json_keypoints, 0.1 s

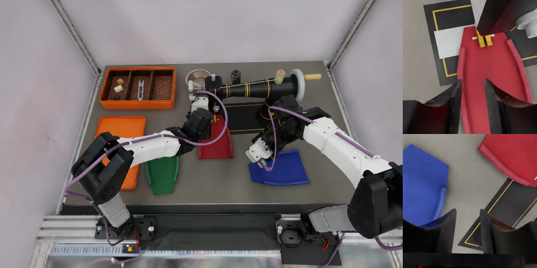R 269 -164 113, 2 49 -87, 71 61 35, 33. L 366 41 77, 78 -17 -60, -13 -99 11, 30. Camera -100 10 858, 49 4 -87, 2 -100 -4
{"right": {"points": [267.4, -223.4, 217.6, 250.5, -180.6, 103.7, 288.3, -148.4, 122.5]}, "left": {"points": [272.0, 62.0, 148.5, 362.6, 16.6, 79.4, 369.1, 66.2, 73.7]}}

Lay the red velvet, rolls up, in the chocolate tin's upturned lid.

{"right": {"points": [267.3, -223.6, 217.6, 250.9, -180.2, 103.9, 287.9, -148.8, 122.4]}, "left": {"points": [265.4, 68.1, 131.3, 354.0, 34.9, 53.5, 359.0, 84.1, 53.9]}}
